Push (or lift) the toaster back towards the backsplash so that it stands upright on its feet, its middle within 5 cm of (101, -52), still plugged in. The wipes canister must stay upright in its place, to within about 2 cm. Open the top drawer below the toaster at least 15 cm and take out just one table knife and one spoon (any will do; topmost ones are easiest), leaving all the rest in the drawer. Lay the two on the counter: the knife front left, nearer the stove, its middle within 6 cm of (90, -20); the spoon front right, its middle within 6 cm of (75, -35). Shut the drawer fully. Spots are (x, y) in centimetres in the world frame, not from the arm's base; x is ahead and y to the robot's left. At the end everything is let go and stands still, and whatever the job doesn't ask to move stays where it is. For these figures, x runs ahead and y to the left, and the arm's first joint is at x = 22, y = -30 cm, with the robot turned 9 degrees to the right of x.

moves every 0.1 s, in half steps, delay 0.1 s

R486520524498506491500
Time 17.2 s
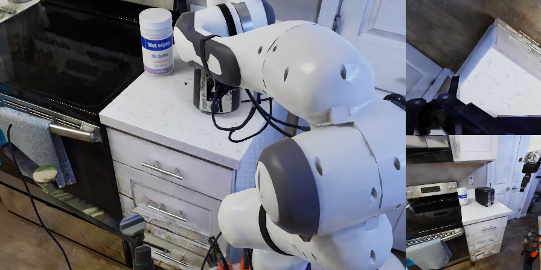C542 R526661450515599508402516486088e545586329

R473540547495514484500
R455566579492522471500
R444582607488530461500
R435594628485532458500
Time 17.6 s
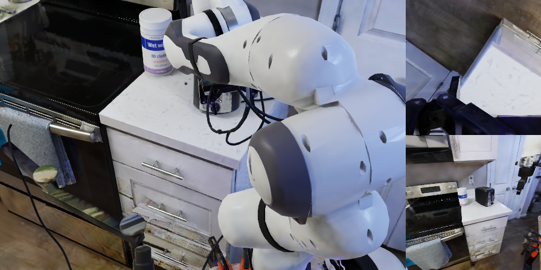C542 R523667454523597505403523492088e542583338

R429600640483534460500
R427602647486534463500
R429600642489534463500
R439594639508526471500
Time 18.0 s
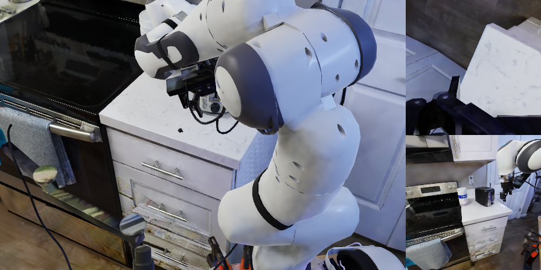C542 R514681470543590497410543505088e533577370

R450590636527518476500
R467574617546504484500
R477560600559492491500
R487540577567482498500
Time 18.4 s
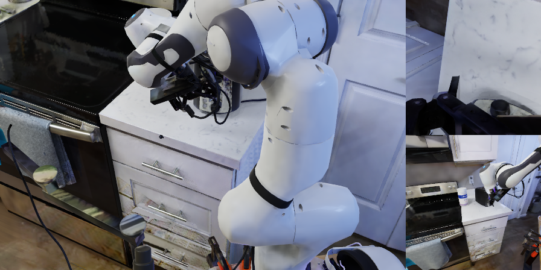C542 R508696489553584505416552517088e531582397

R497528558571476500500
R509522541571472503500
R518518529569470504500
R522510518563470506500
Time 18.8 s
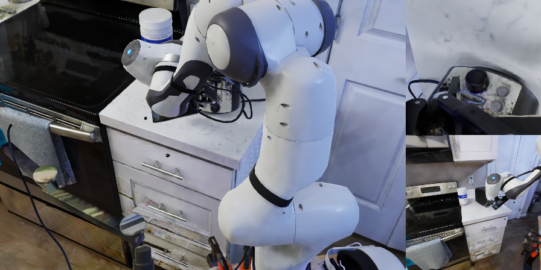C542 R506703502551576541414545524088e531583399

R520506512559472507500
R514496502541482506500
R508490494522490505500
R501482492511496504500
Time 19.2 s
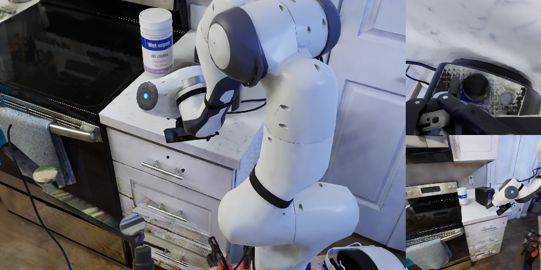C542 R509707505543563565410536524088e532582398

R501476494507498502500
R501478494506498501500
R502480493
R504486492
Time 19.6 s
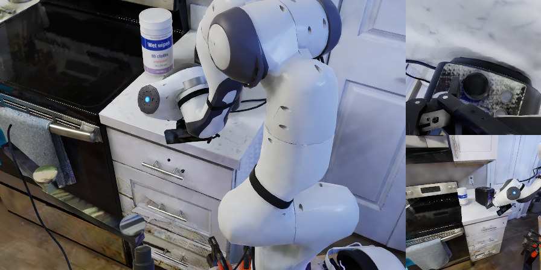C542 R508706505542561567409535524088e532582397

R505490493
R505496496
hold
hold
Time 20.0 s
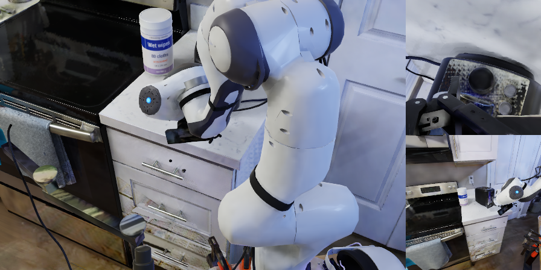C542 R509704504541560568409534524088e532581394

R497504502
R497504502
R497504502
R498504504
R498504504
R498504504
R498504504
R504506512
R509508521
R510506525
R509502528
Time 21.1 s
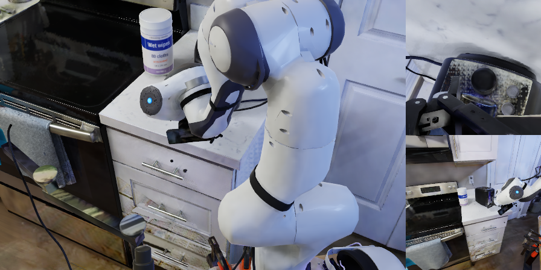C542 R510704505541560568409535524088e532581394

R507496528
R505492526
R507486528
R509480528
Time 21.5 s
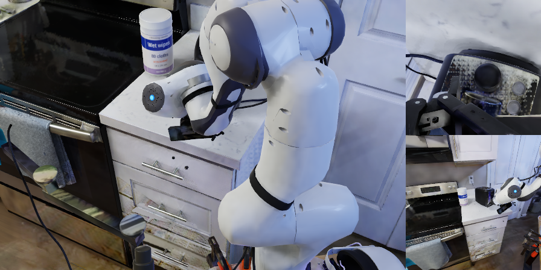C542 R511703507542560569409534525088e532581395

R512476529
R514474527
R517466535
R521458542
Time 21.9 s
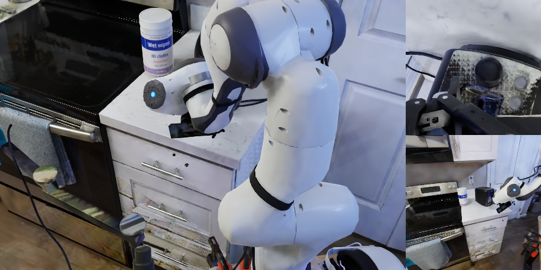C542 R511702509541560568409533525088e533581395

R526452549
R528446555
R527448557
R527448557
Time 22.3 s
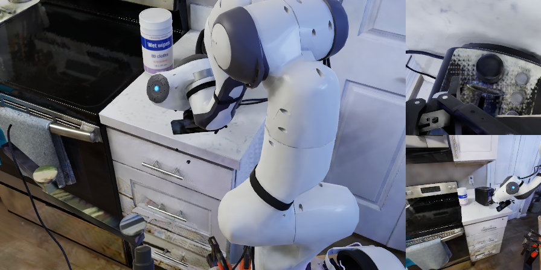C542 R513701511540562567409533524088e533581395

R529452559
R530454561
R531456562
R532458564
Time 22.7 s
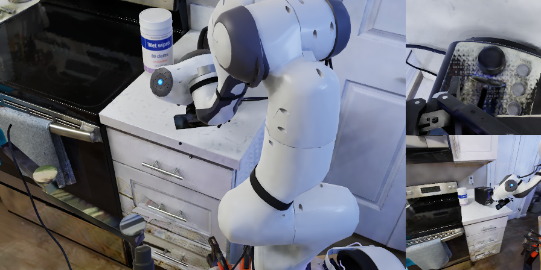C542 R514699514540562568409533523088e534581395

R534462565
R534464565
R535466567
R535468567
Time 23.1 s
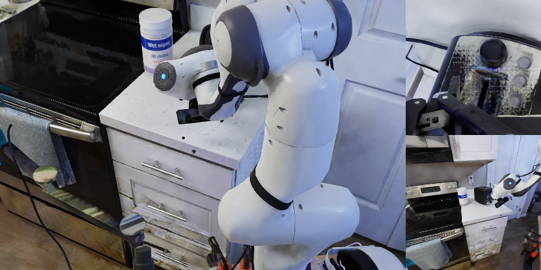C542 R516697517539562568408533523088e535581396

R538470567
R538470567
R539472569
R540472567
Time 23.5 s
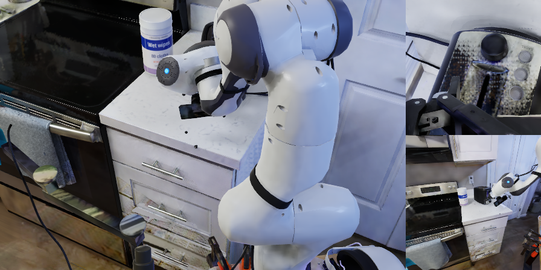C542 R517695520539562568408533523088e535582397

R540474567
R500500500500500500500
R500500500
hold
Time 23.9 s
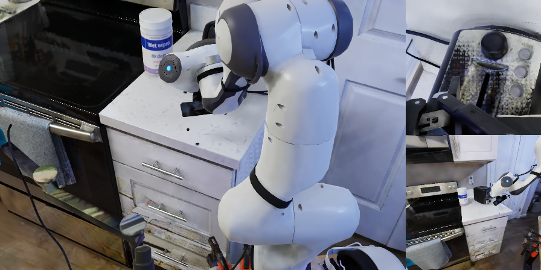C542 R518695522539562568408533523088e535582398

hold
R503494498500502497500
R507488499503502495500
R509480505503502495500
R513472510503502495500
R515464516503502495500
R519456521503502495500
R522450528503502495500
R526442536502502493500
R528440542502502493500
R530438548503502495500
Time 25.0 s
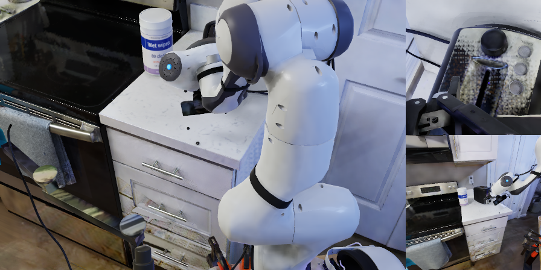C542 R518694522539562568408533523088e535582398

R532438554503502495500
R533442555505502496500
R535446557505502496500
R536450558
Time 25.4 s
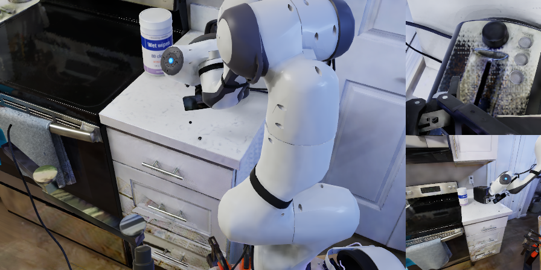C542 R520691525540562568409534523088e536582398

R537454560
R538458562
R538462564
R538464564
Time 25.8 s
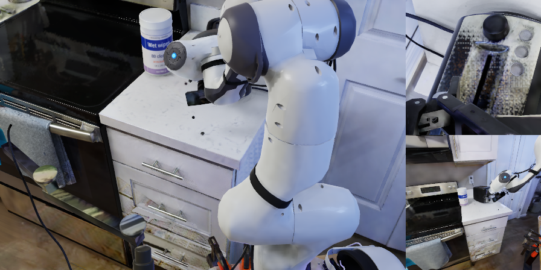C542 R522689528540561568409534523088e536582398

R536464566
R536466566
R535466567
R534468565
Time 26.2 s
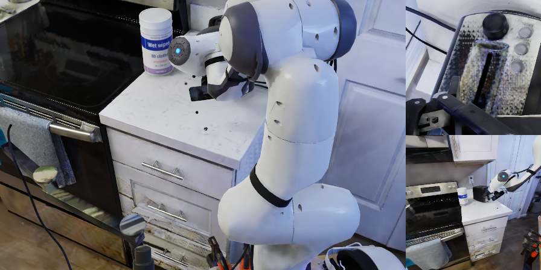C542 R525687532540561568409534524088e537583400

R532468566
R532470566
R532470566
R532470566
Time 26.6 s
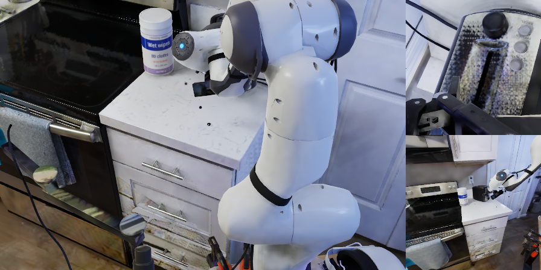C542 R527686536541561568409534524088e538583402

R532470566
R530470568
R529472566
R529472566
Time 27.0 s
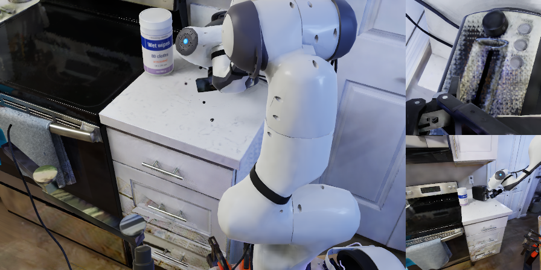C542 R529685539541561568409534524088e538584404

R529474566
R529474566
R528474567
R528474567
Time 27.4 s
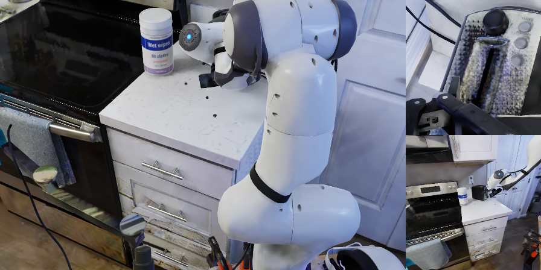C542 R532684543541561568409534524088e539585406

R517484548
R507494528
R490500497
R475502474
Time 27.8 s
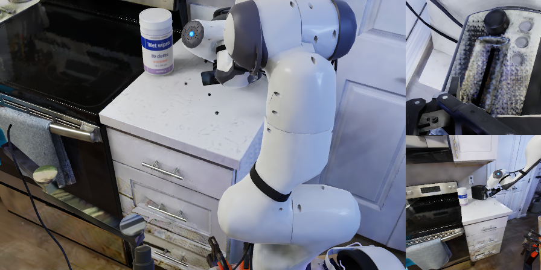C542 R533684545541561568409534525088e539586407

R458494447
R443480425
R456468438
R482472448503502495500
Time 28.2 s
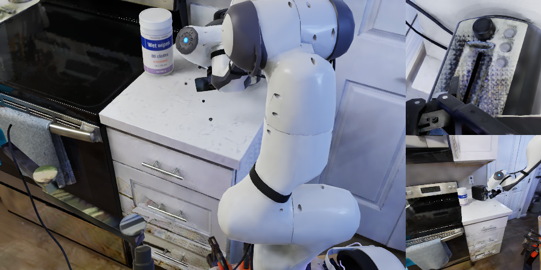C542 R526686540539562568408533523088e538585405

R504480463502504496500
R514488476501504494500
R515492483499504496500
R514492486500504497500
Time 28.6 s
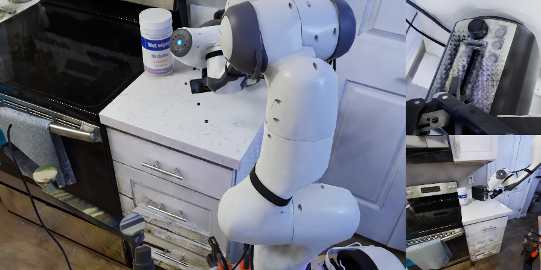C542 R524684536539561569408533522088e537583401

R509492488
R505494491
R503496495
hold
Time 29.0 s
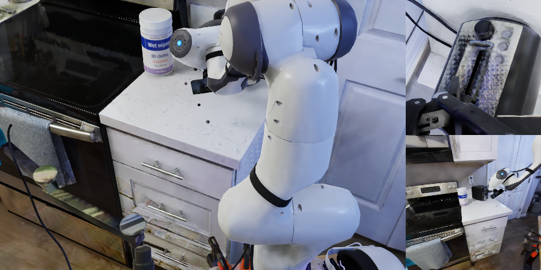C542 R525683535541560569409535524088e537583400

hold
hold
hold
hold
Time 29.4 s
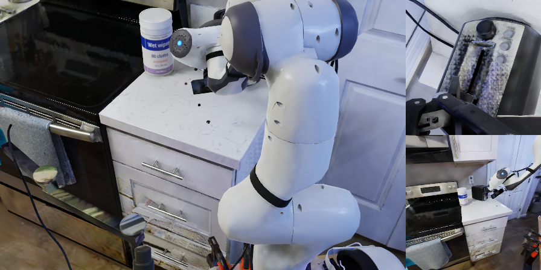C542 R526683534541560569409535524088e537582399

R481506476495496497460
R466512453489492493460
R442516416483484488460
R428516389478478482466
